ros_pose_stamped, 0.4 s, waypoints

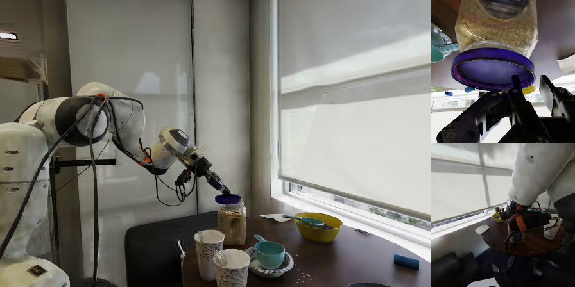R 613 277 175, 59 -39 -71, 49 87 -6, 28. Camera 168 -555 424, 43 90 -6, 90 -43 -1
pose: {position: {x: 0.6125, y: 0.2767, z: 0.1747}, orientation: {x: 0.226, y: 0.897, z: -0.125, w: 0.360}}
gripper: {position: 0.0283}

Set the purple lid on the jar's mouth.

pose: {position: {x: 0.5919, y: 0.2944, z: 0.1890}, orientation: {x: 0.107, y: 0.888, z: -0.263, w: 0.362}}
gripper: {position: 0.0280}
